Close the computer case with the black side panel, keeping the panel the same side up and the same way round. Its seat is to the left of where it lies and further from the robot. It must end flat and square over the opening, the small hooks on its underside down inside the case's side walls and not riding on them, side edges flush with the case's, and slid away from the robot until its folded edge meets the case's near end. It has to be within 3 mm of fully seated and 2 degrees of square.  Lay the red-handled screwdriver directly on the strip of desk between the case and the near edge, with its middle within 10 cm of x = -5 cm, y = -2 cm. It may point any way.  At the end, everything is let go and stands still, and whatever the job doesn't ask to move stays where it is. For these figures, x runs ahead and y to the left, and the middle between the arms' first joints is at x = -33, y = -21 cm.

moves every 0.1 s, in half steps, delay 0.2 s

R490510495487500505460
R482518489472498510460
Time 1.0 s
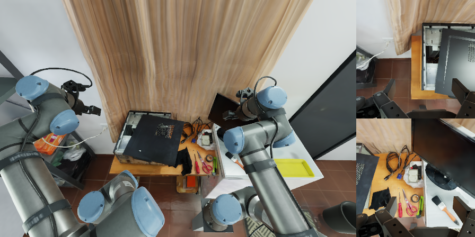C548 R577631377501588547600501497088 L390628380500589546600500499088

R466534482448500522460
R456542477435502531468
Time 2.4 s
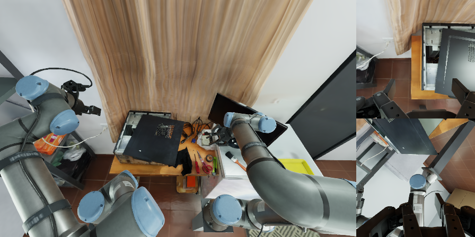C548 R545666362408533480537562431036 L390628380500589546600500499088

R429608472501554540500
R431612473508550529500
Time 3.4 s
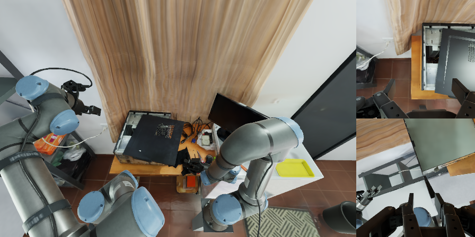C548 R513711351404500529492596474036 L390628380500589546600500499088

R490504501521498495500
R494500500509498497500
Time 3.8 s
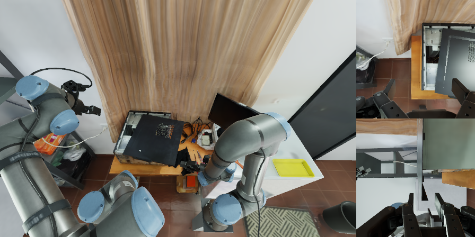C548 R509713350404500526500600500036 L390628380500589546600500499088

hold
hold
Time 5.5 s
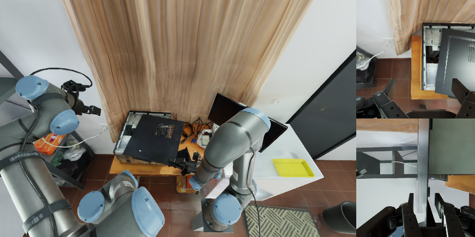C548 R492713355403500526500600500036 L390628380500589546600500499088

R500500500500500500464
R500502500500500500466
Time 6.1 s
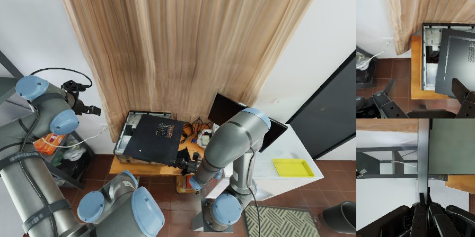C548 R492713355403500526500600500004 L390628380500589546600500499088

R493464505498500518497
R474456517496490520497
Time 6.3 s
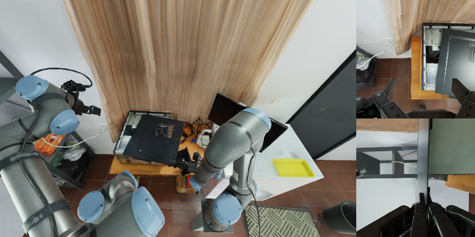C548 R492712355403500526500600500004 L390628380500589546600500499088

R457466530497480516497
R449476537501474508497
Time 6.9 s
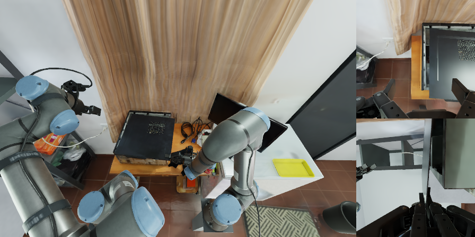C548 R483705361401490511489599497005 L390628380500589546600500499088

hold
R499496503
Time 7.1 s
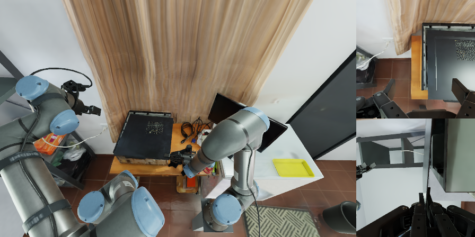C548 R482705361401490510489599497006 L390628380500589546600500499088

hold
hold
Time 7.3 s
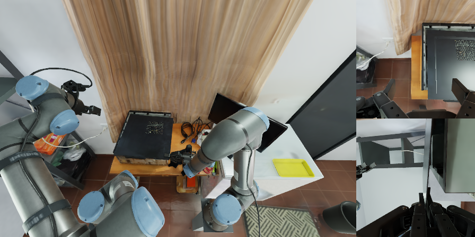C548 R482705361401489510489599497006 L390628380500589546600500499088

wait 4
R489500500
R477500502500498500495
R473506501501496496495
R477512500499496492494
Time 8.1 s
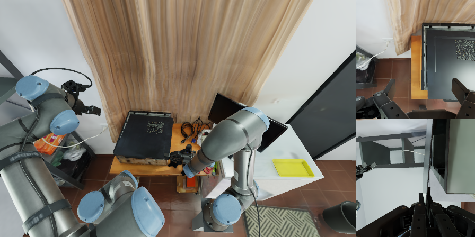C548 R481705361401489510489599498006 L390628380500589546600500499088

R489520498500498489494
R495520498500500489494
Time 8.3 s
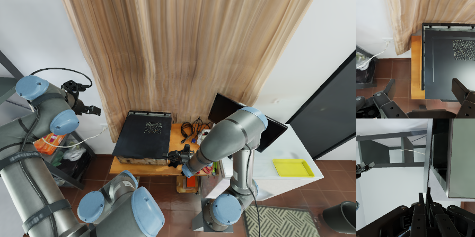C548 R479705362401491509490600498006 L390628380500589546600500499088

R500522500502500489494
R499522498502500487495
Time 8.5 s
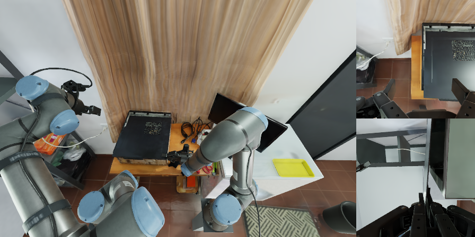C548 R478707361401494508494600498006 L390628380500589546600500499088

R499514498501500491496
R499506498
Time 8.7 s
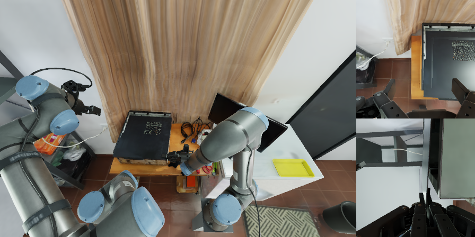C548 R478709362400498508497600499004 L390628380500589546600500499088

hold
R501504497
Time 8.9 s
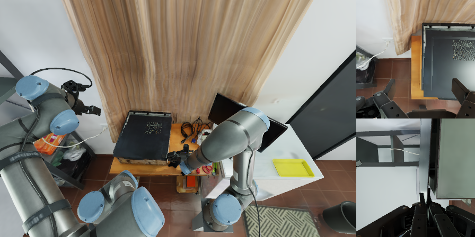C548 R478710362400500508500600500004 L390628380500589546600500499088

R501504497
R501504497
R501504497
R501504497
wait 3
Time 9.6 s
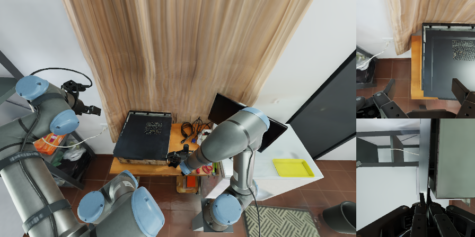C548 R478710362400500508500600499004 L390628380500589546600500499088

hold
R500486500498498507497
R500472500496498512497
R501460502493500517497
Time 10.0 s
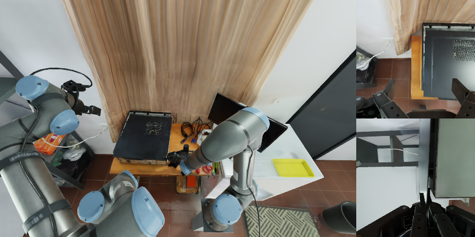C548 R478710361400500508500600499004 L390628380500589546600500499087

R499458503494500519496
R501466504499498515496
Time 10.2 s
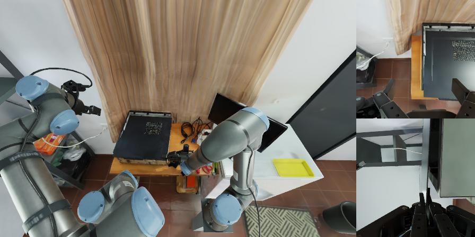C548 R478708361400496507496600497004 L390628380500589546600500499087

R503480501501494508496
R503492501
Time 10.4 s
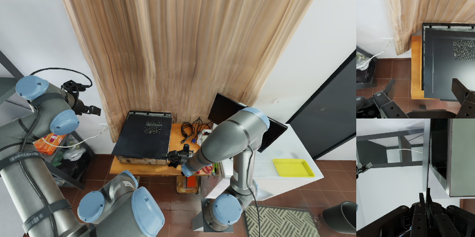C548 R478704361401491508490599494005 L390628380500589546600500499087

R499494504
R499496504
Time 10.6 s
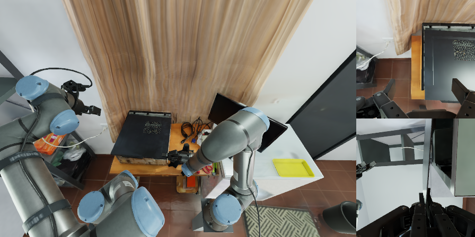C548 R478703361401489506489599494005 L390628380500589546600500499087

R499496504
R499496504
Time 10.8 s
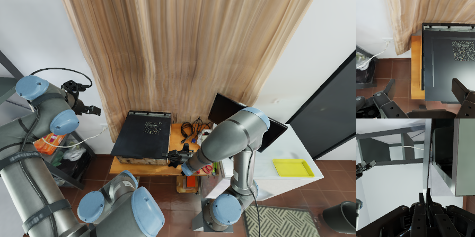C548 R478703361401489505489599494005 L390628380500589546600500499087

R499496504
hold
hold
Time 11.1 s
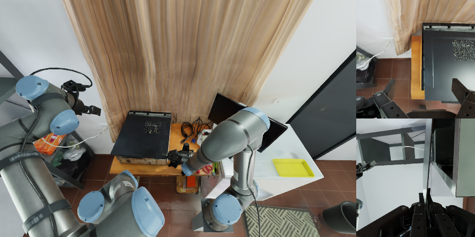C548 R478703361401489505488599494006 L390628380500589546600500499087

hold
R498506501501498497495
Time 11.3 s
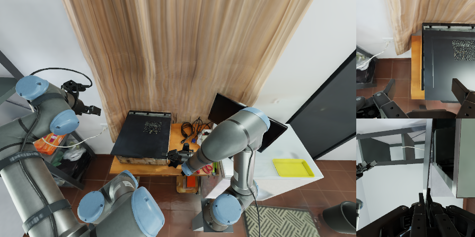C548 R478703361401488505488599494006 L390628380500589546600500499087

R496514501504498492495
R496522499502498489495
R499524498502500489495
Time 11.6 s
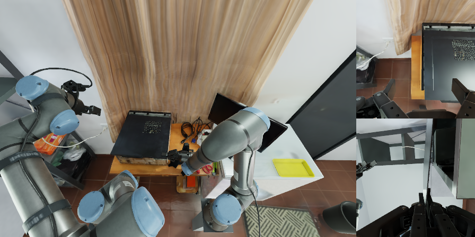C548 R478703361401489505489599495006 L390628380500589546600500499087

R499522498503500490495
R499522498504500492496
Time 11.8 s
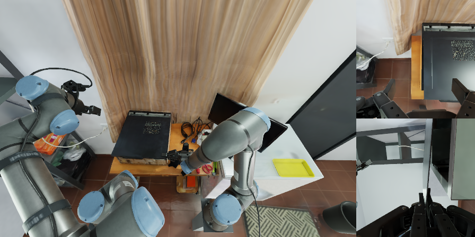C548 R478705362400493504493600496005 L390628380500589546600500499087

R500522500503500490496
R501524497501500491497
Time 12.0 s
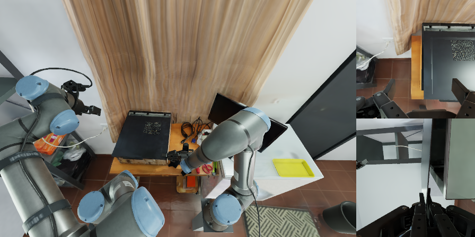C548 R478707361400496504496600498004 L390628380500589546600500499087

R501516497500500494497
R501508497
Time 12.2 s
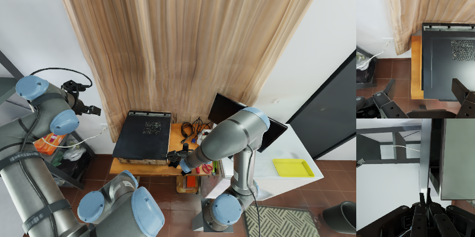C548 R478708362400497504497600499004 L390628380500589546600500499087

hold
hold
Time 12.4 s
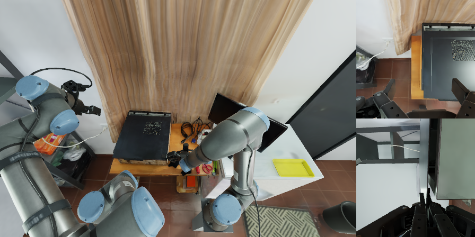C548 R478710361400500504500600499004 L390628380500589546600500499087

hold
R499504498500500500537 L512514492496500501460
R500502500500500500537 L524528483494500500460
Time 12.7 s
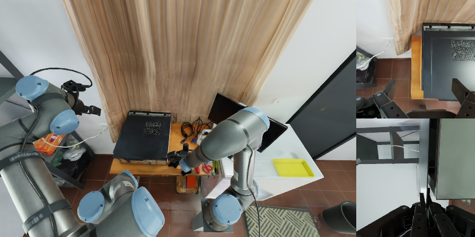C548 R478710361400500504500600499004 L390628380500589546600500499087

R500502500500500500536 L540548474489500500460
R502502499499500498522 L546556469487500500460
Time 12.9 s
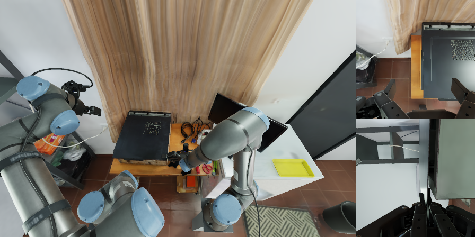C548 R478710361400500504500600499011 L392630379500589545600501499079

R521500499500500500509 L551564465485502501460
R542498498 L551562463487502500460
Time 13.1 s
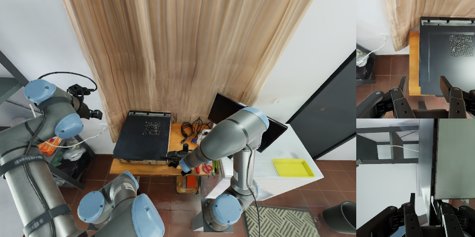C548 R478711361400500504500600499036 L395634377500591542600500499051

R567498498496500501500 L549564464487502500470
R575496495492500501500 L551562465487500500485
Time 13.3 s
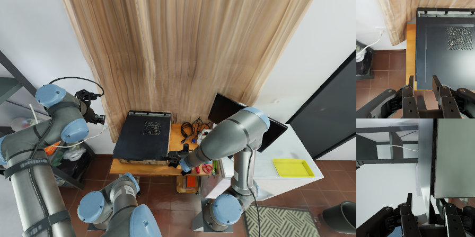C548 R480710361400500504500600499041 L400640373500593538600501498024

R568488495458502502500 L551562465485500501495
R554478496429502503500 L551562465485500501500
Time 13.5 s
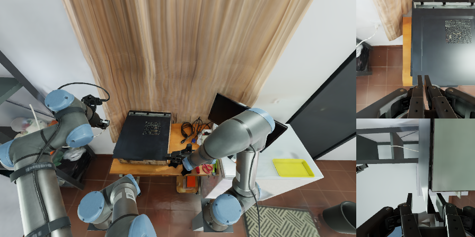C548 R486710361400500504500600497041 L405646370500594534600500498003

R547470496409500506500 L549562464485502501500
R549468496408498509500 L550562466487502500500
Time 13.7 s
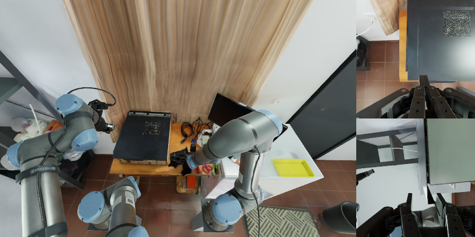C548 R492709361400500505499599483041 L409652367500596530600500498001

R555468494407490507500 L551562465487500500500
R559470492407482507500 L551562465487500500500
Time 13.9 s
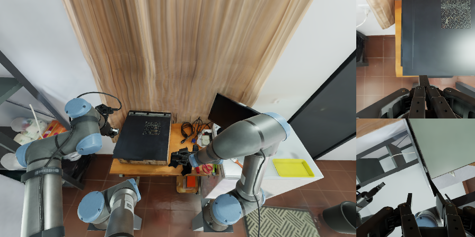C548 R496706360400499505497589455041 L414657364500597525600500497001

R574480493418464495500 L551562463485500501500
R584490492426450483500 L549564464485502501500
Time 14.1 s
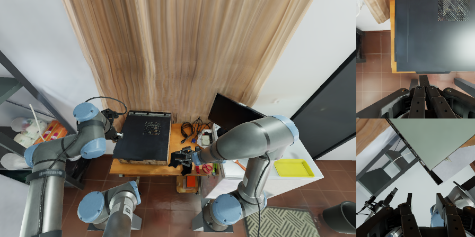C548 R500704360400498504496577436041 L418662361500597522600500497001

R578504494458444470500 L550564466485502501500
R554514496483458470500 L531540479492500501500
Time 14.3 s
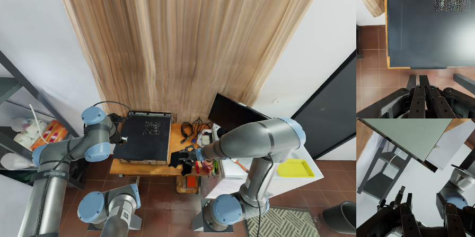C548 R508701359401499490508552415041 L423669357500599517600500497001

R554530498501452455500 L533540478491500499500
R562540502513444445500 L534548476491500499500
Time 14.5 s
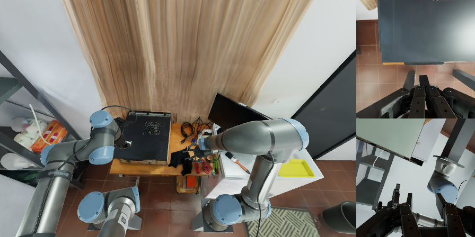C548 R515702358404505472527539412041 L428674354500599513600500496001

R573550502526436434500 L546568469487502500500
R565556503540440438500 L538570476490500501500
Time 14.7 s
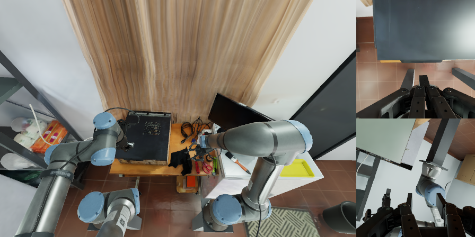C548 R520705358411519458546534418041 L430677352500599510600500496001

R559558505547442439500 L535572479490500501500
R555564506557446444500 L528574484492500501500
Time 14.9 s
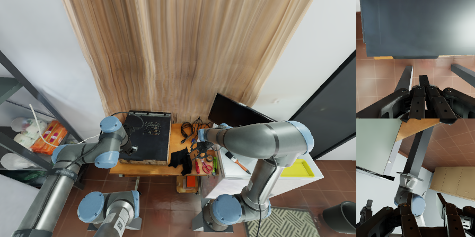C548 R527710358427540444568530433041 L434684350500600507600500496001

R554566509562448447500 L524574485492502501500
R552572509568450453500 L518576492
